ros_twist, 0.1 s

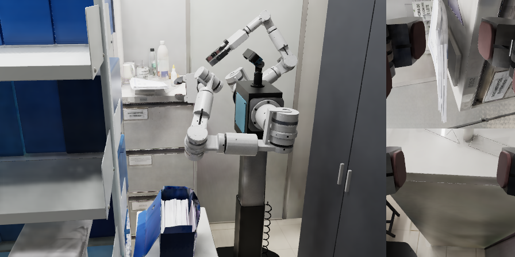R 174 -513 760, 78 1 -63, 1 -100 0, 101. L 399 -248 650, 37 -90 -23, 0 25 -97, 64. Camera 517 1777 1149, -10 -93 -34, -99 10 0

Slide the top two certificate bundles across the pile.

right_twist: {linear: {x: 0.000, y: 0.000, z: 0.000}, angular: {x: 0.00, y: 0.00, z: 0.00}}
right_gripper: {position: 0.101}
left_twist: {linear: {x: 0.049, y: -0.022, z: -0.015}, angular: {x: 0.02, y: 0.00, z: 0.08}}
left_gripper: {position: 0.041}
